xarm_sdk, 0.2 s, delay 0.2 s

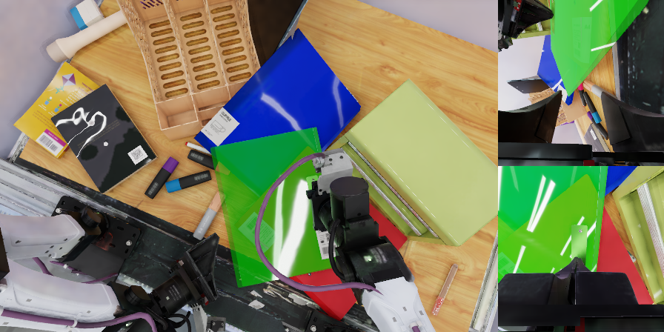R 249 -123 55, 44 35 -83, 60 -80 -2, 2. L 71 49 70, 74 -48 -48, -42 22 -88, 67. Camera 155 1 749, 15 6 -99, 40 -92 0
right.set_servo_cartesian([249.3, -122.8, 54.7, -178.8, -34.3, 35.9])
right.set_gripper_position(15)
left.set_servo_cartesian([70.6, 48.8, 70.1, -118.4, -2.1, -121.6])
left.set_gripper_position(631)

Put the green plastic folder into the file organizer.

right.set_servo_cartesian([244.8, -127.1, 35.7, -179.5, -31.7, 35.8])
right.set_gripper_position(18)
left.set_servo_cartesian([53.8, 26.2, 70.1, -117.0, 0.7, -123.3])
left.set_gripper_position(620)
